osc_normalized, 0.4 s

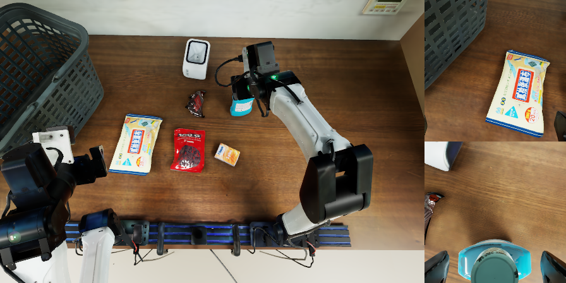R 425 -133 167, 57 12 -81, 22 -98 0, 66. L 167 280 256, 73 14 -67, 19 -98 1, 95. Camera -29 -26 843, 37 -1 -93, 1 -100 1

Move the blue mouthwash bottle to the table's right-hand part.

[0.002, -0.001, 0.001, 0.000, 0.000, 0.000, -0.36, 0.000, 0.000, 0.000, 0.000, 0.000, 0.000, -1.00]
